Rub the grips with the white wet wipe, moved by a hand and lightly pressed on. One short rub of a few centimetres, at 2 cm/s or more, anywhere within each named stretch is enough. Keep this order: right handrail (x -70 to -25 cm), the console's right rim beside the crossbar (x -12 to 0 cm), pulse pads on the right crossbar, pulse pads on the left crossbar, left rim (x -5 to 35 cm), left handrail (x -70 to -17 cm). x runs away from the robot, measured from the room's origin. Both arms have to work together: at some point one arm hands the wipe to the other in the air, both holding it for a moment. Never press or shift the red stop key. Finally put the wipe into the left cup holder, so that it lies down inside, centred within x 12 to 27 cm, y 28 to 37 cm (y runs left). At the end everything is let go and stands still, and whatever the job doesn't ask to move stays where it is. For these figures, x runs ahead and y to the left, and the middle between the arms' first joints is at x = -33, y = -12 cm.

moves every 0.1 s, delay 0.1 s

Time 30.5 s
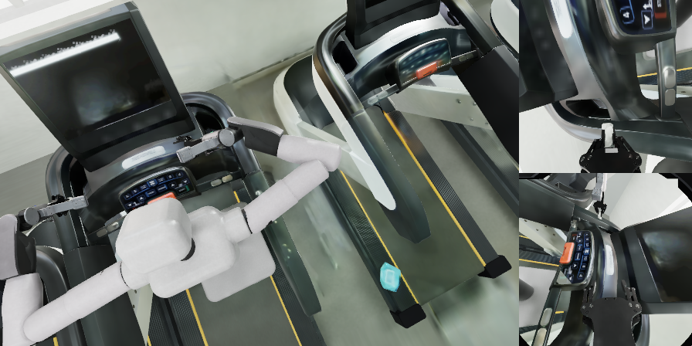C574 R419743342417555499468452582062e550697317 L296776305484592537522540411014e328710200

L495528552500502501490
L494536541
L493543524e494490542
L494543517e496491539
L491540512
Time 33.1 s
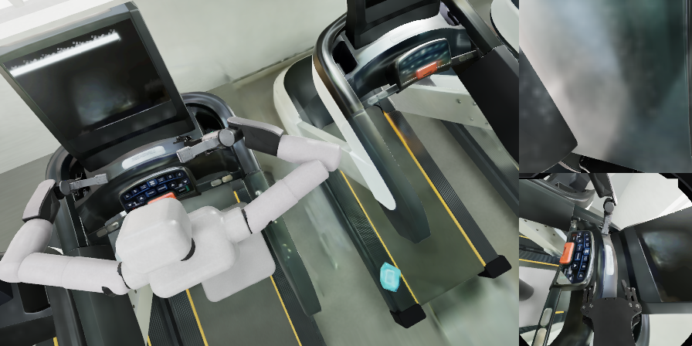C574 R419743341417555499468452582062e550697317 L291812329484591537520540411043e322705241

hold
hold
hold
hold
L502494497
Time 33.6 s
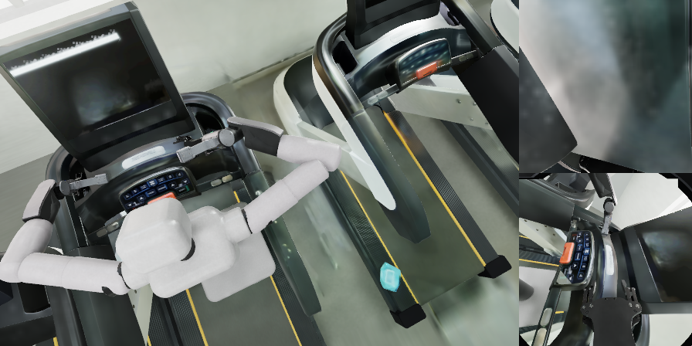C574 R419743341417555499468452582062e550697317 L291812329484591537520540411043e322704238

L503488495
L503474489
L503464484
L501455481
L500450478
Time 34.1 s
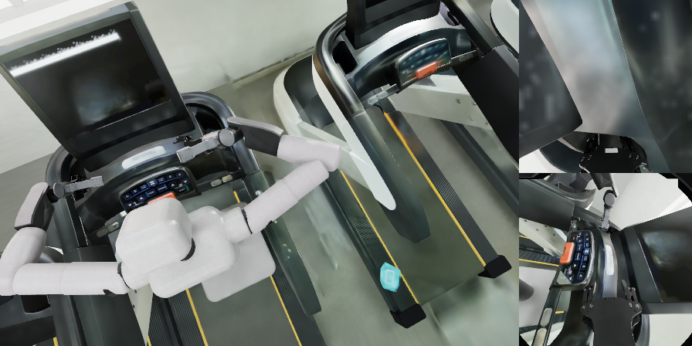C574 R419743341417555499468452582062e550697317 L292797321484592536520539410043e322702226

L496448476
L494449477
L492454479
L491458482
L493469487
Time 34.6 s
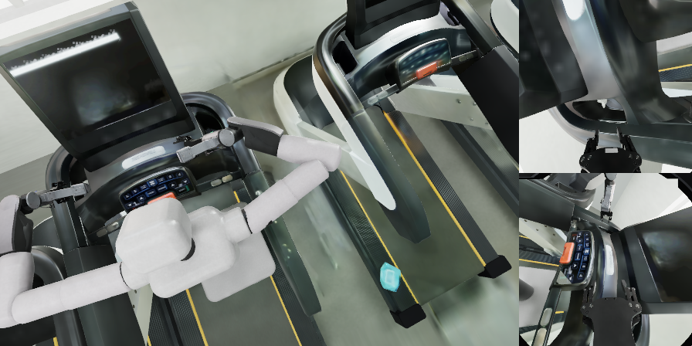C574 R419743341417555499468452582062e550697317 L289778309484592536520539410043e324703210

L495478492
L498489496
L499495500
hold
hold
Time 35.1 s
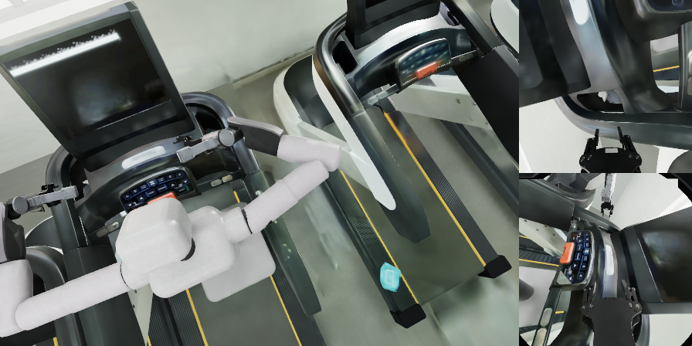C574 R419743341417555499468452582062e550697317 L287773307484591537520540411043e325706206

hold
hold
hold
hold
hold
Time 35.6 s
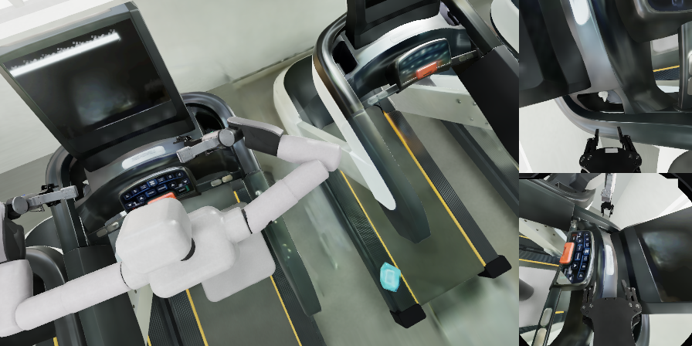C574 R419743341417555499468452582062e550697317 L287772307484591537520540411043e325706206

hold
hold
hold
hold
hold
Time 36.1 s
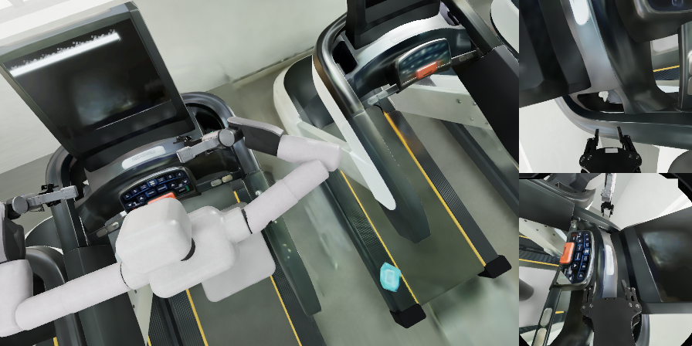C574 R419743341417555499468452582062e550697317 L287772307484591537520540411043e325706206

hold
hold
hold
hold
hold
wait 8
done
